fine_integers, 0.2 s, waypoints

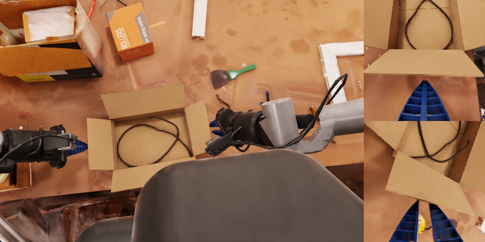R 283 -118 86, 23 41 -88, 81 42 41, 18. L 280 299 84, 1 -60 -80, -100 -1 0, 0. Camera 124 9 906, 23 -3 -97, -14 -99 0
28335,-11794,8615,-15024,-26492,-7666,1753,28008,29863,8419,18647,-18400,6244,0

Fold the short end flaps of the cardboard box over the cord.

28296,-11032,9308,-15017,-26474,-7675,0,28037,29111,9134,18645,-18380,6236,0
